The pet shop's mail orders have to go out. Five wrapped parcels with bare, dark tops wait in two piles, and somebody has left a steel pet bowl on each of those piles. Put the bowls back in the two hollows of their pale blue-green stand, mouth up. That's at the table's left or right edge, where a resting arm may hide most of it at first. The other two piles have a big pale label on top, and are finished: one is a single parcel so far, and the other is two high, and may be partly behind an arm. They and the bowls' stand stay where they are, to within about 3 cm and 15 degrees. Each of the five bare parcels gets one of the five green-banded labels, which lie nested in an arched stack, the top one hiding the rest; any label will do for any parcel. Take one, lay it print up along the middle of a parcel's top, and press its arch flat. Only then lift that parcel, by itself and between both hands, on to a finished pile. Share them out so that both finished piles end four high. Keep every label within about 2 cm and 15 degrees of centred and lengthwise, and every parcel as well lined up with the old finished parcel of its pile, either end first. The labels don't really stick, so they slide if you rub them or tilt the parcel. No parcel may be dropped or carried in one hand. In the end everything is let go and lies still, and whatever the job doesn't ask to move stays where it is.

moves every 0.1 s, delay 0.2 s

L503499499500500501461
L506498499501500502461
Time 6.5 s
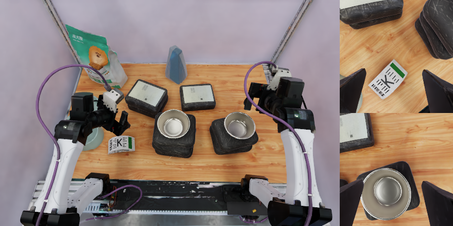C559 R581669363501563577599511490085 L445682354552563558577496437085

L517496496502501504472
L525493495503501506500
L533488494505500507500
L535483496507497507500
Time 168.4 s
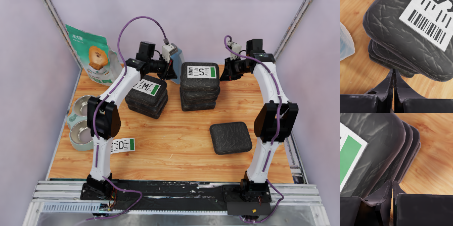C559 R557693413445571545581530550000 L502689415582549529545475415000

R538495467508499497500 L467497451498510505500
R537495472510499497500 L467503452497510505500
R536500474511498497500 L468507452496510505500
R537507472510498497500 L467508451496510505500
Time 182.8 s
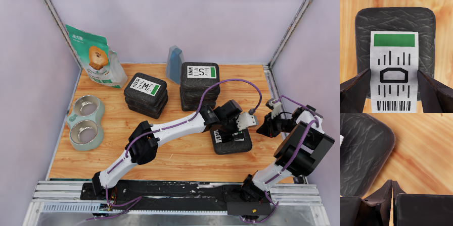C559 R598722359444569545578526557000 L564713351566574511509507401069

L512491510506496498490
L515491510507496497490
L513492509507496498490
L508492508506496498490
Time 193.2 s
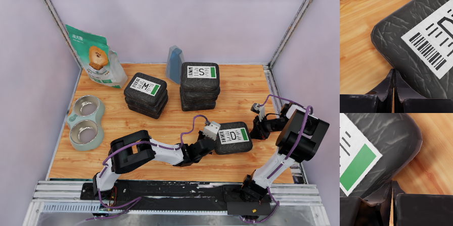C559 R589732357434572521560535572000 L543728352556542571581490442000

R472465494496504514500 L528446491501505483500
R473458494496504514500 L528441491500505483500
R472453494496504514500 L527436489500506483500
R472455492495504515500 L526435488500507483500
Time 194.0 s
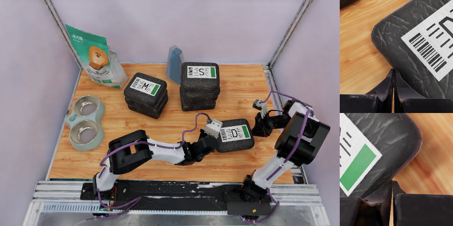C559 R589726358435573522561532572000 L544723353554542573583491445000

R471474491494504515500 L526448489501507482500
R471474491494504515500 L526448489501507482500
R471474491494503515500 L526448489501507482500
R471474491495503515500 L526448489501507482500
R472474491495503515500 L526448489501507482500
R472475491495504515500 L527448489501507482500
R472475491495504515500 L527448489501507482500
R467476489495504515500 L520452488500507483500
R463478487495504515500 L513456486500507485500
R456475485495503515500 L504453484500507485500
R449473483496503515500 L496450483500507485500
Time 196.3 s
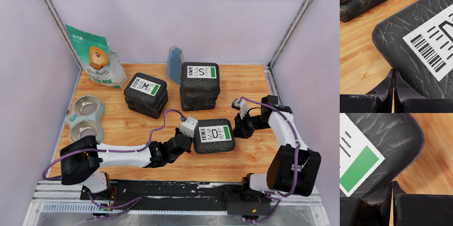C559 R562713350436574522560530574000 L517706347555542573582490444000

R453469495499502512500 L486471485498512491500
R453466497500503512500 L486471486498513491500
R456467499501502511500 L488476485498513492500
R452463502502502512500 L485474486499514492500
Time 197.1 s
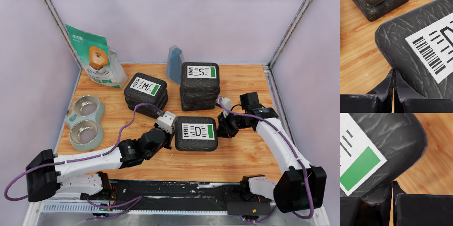C559 R542704347435574520561534572000 L497696347556540573582489444000

R457459519507504511500 L492477489499517494500
R454457521508504511500 L491474490500518494500
R453457525507505511500 L491473492501520495500
R450454528508506511500 L488473496500520496500
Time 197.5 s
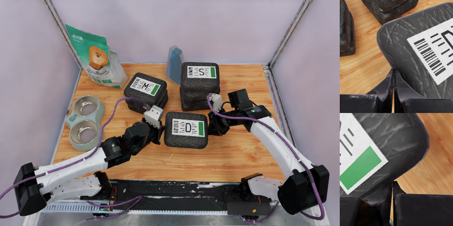C559 R533698347435573520562535571000 L487689349557538573581488443000

R447450531509506512500 L488470498501521496500
R451450532510507512500 L492471498501522497500
R455451533509508512500 L495477498500523498500
R456453534509508512500 L497480499499524498500
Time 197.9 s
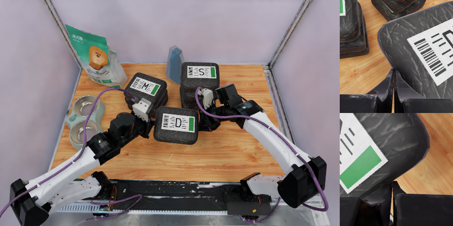C559 R522693350436573522564536568000 L477685354558539571580489441000

R457453535510508512500 L498482500499525497500
R456454538511508512500 L498484502498525497500
R456454541511509513500 L498485503499526496500
R455456545511510513500 L499485507499527495500
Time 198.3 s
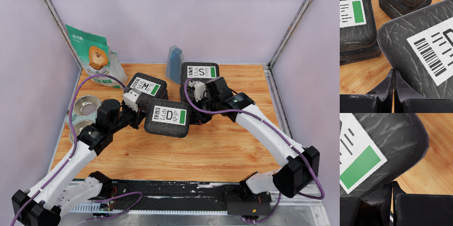C559 R514688355437574525568536564000 L469681362561541568577489437000

R454457548512510514500 L499486510500527494500
R454459550512511513500 L501487514500528493500
R455461550512511513500 L502488515500528493500
R462461542512509513500 L508487504500526492500
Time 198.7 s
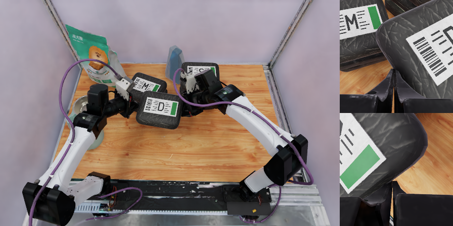C559 R506685363440574530573535559000 L461680372566543562572488431000

R463462542511509513500 L510486504500525491500
R463463542511509513500 L509486504500525490500
R464462540511508514500 L510485504500523490500
R462465541510508513500 L510487507498523490500
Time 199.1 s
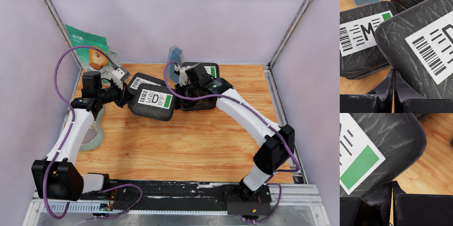C559 R501685372444575535578534553000 L456679383571544555565488425000

R463465542510509513500 L510488507498524490500
R464462541511508513500 L511485504498522489500
R463463542511509514500 L511487506497522488500
R465464540511509513500 L513488503496522487500
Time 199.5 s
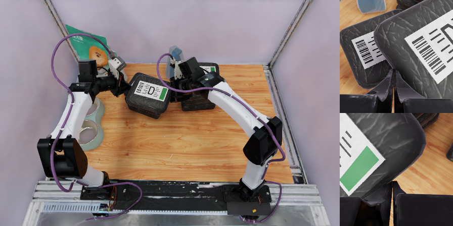C559 R496685380447575540582534546000 L452678395575543550559490420000

R466463537511508513500 L515486500496521487500
R467464536511507513500 L515487497495520487500
R469465531510506513500 L517488490494519487500
R470464530511506513500 L518486490494518486500
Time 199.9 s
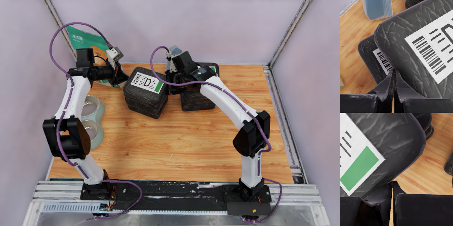C559 R492685389450574544585533541000 L449678406579543545553491416000

R472464526511505513500 L519487484494517486500
R473465524511504514500 L520488481493516486500
R473465523512504514500 L520488479493515486500
R473464524512504514500 L520487480493514485500
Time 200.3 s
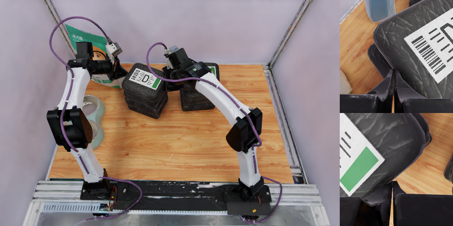C559 R489685393452575546587533537000 L448678412580543541549491413000

R473463524513503514500 L520488480493514485500
R473464524513503514500 L520489479493513485500
R473465523513502515500 L522490479493513485500
R474465521513502515500 L522491476493513485500
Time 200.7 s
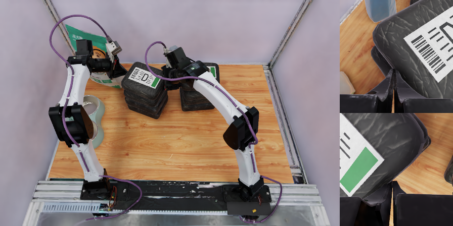C559 R488686395454575547588533534000 L447679415581544538547491412000

R474465520514502515500 L522490475494512485500
R474463520514501515500 L522488474494512485500
R474463519514501515500 L522486474494511485500
R474463519514501515500 L522486474494511485500
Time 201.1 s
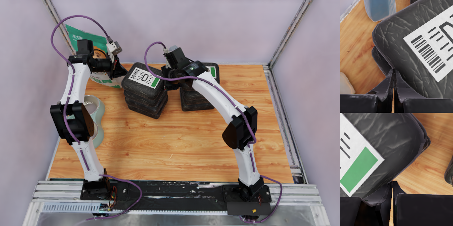C559 R488687396455576547589533533000 L447681415582544537545490411000

R474463519514501515500 L523486474494511485500
R474463519514501515500 L522486474494511485500
R474463519514501515500 L522486474494511486500
R474463518514500515500 L522485475495511486500
R474463518514500515500 L522484476495511486500
R474463518514500515500 L522484477495510486500
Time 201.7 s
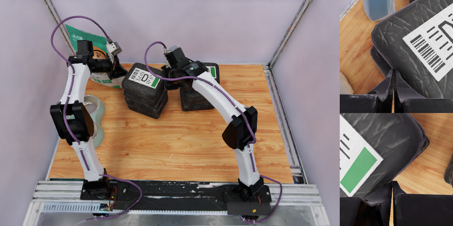C559 R488687396455576548589532532000 L447681415582543536545489411000

R473463518514500515500 L522484477495510486500
R473463518514499515500 L522484477495510486500
R473463518514499515500 L522484477495510486500
R473462518514499515500 L522483478495510486500
R473461518514500515500 L521482479495511486500
R471462520513500515500 L520483481495511486500
R469463522513500515500 L519484484496511486500
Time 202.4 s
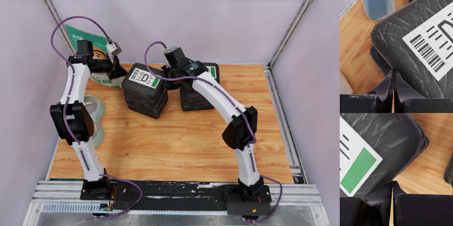C559 R489687396455576548589532532000 L447681415583544536545489411000

R468464522514500515500 L519489486496511486500
R469466521514500516500 L519494486496511486500
R471468518514500516500 L521498484496511486500
R471469517514500516500 L521499484496510486500
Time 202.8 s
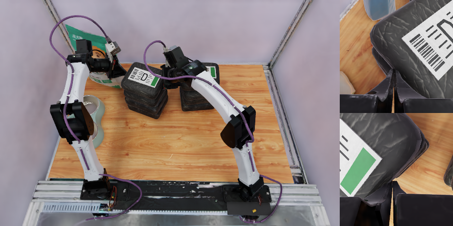C559 R488687398456575549589532531000 L446682415583544536544489411000

R472469517514499515500 L521496483496510486500
R472467516515499515500 L521495483497510486500
R472464516515499516500 L521492483497510487500
R473467516515499515500 L521495483497509487500
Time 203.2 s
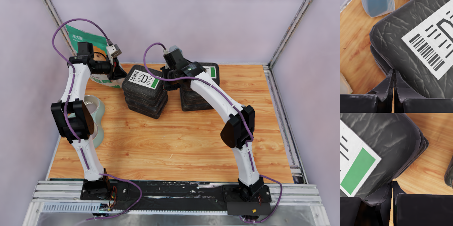C559 R488690398457576548590532530000 L446685415583544534544487411000

R473465514514499515500 L522494482497509487500
R474467513514499515500 L522495482496509487500
R475469512513499514500 L522493481495509487500
R475469512513499514500 L522492480495509488500
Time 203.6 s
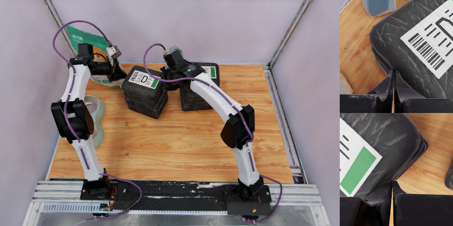C559 R487691399457576549590532530000 L445687416583543535543488411000

R475469512512499513500 L522492480495509488500
R475469512512499513500 L522492480495509488500
R475469512512498513500 L522492480495509488500
R475468511512498513500 L522492480495509488500
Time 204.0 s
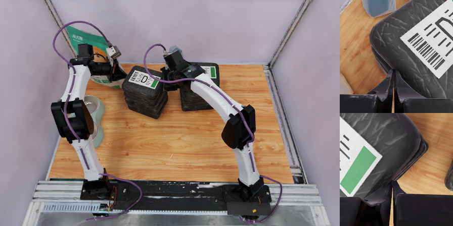C559 R487691399456575550590532530000 L445687416584542535543488411000

R475468512512499513500 L522492480495509489500
R475469512512499513500 L522492480495509489500
R475469512512498513500 L522492480495509489500
R475469512512499513500 L522492480494509489500
R477470511511499513500 L520492482494508489500
R479471511511499512500 L518493484494507490500
R485475510510499510500 L513494487495506491500
R491478509508500508500 L508495491496505493500
R497481508507500506500 L502495494497503494500
R504484507506501504500 L496496498498502496500
R508486503504500503500 L491497503499501497500
R513488500503500502500 L486497507500500498500
R513481497503499502500 L481496507501500499500
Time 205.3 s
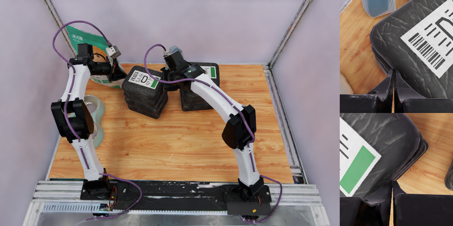C559 R488692398456575550590532530000 L445687416584543534543488410000

R513473495504499503500 L477494505501499500500
R510457492506500503500 L470490496
R510448489506500503500 L468487487
R510443488506501503500 L467485478
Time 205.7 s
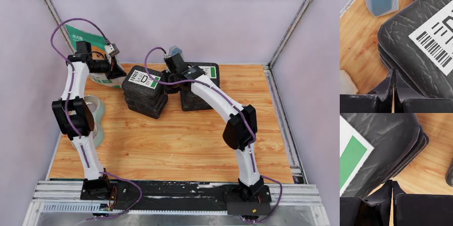C559 R488694396456577547589533531000 L442686418583544534543489410000

R508441488506501503500 L470484475
R506447488505501503500 L478484477500502497500
R507454489505501502500 L483483479501502497500
R508462492504502502500 L486482481502502497500
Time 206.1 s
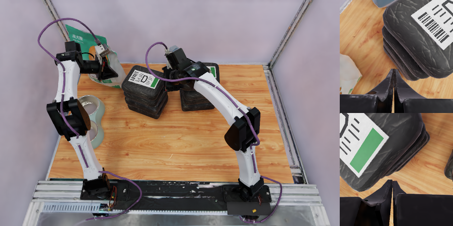C559 R489685393455576547589533532000 L433684415582546536545488412000

R509468494504502502500 L487484483502502496500
R509470497504503502500 L487484485502501496500
R508472498504503502500 L489484487502501496500
R506472499505503502500 L492487490502501496500
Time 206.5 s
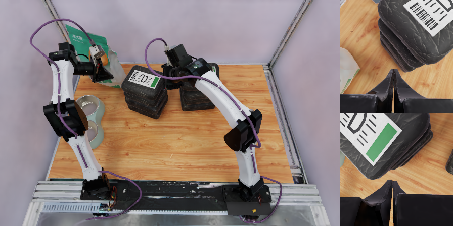C559 R489679390454576547588533533000 L429681410582546534544488411000

R505476501505503502500 L493488491502500496500
R505481501504503502500 L492489492501500496500
R506482503504503502500 L490488491501500496500
R506482504504503502500 L490487491502500496500
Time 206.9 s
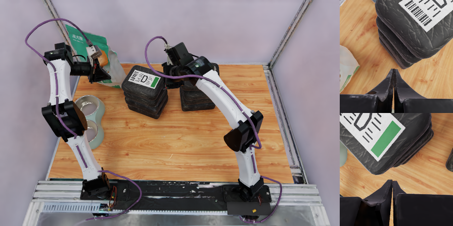C559 R489675389454575547588533533000 L427680408582546534543489411000

R506482504505503502540 L492490494501500496540
R505482505505503502540 L494495495500500495540
R505483505505503502540 L495495497500500495540
R505484505504503502540 L495496498501499495540
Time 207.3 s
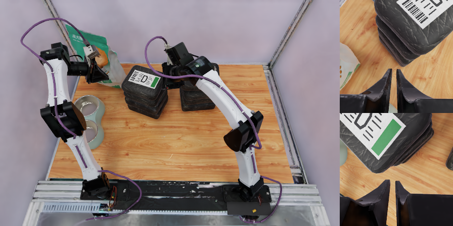C559 R490675389454576547588533533023 L426677406582546534543490410023

R505485504504503502540 L495496499501499495540
R504487503503502502529 L495496499501499495528
R504492502502501501508 L496497499501499496507
R503494501 L498499499
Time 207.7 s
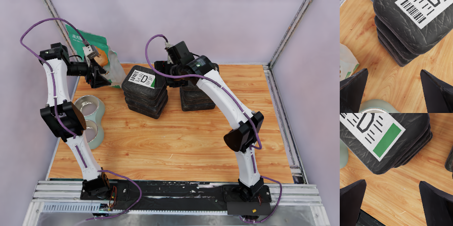C559 R490673389454574549589533533080 L425677406583545534543489410081

R501496501
R500498501 L502501499
hold
hold
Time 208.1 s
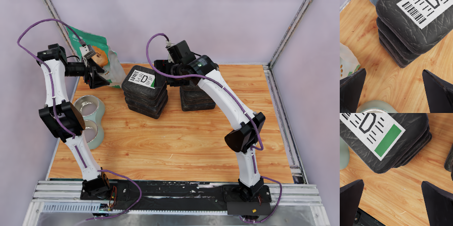C559 R490671389454573550588533533085 L424676406584542535543489411085

hold
hold
hold
hold
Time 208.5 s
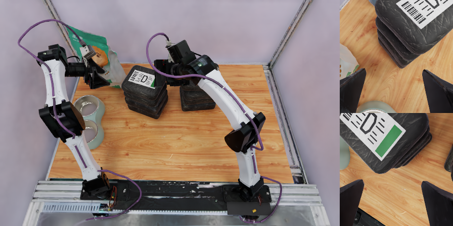C559 R490671389454573550588533533085 L424677406584542535543488411085

hold
hold
hold
hold
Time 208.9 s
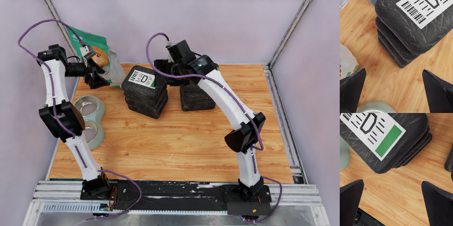C559 R490671389454573550588533533085 L424677406584542535543488411085

hold
hold
hold
hold
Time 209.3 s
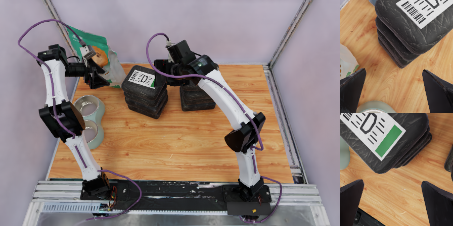C559 R490671389454573550588533533085 L424677406584542535543488411085

hold
hold
hold
hold
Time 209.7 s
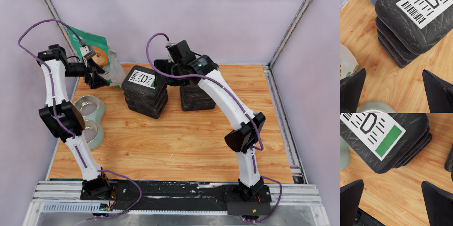C559 R490671389454573550588533533085 L424677406584542535543488411085

done
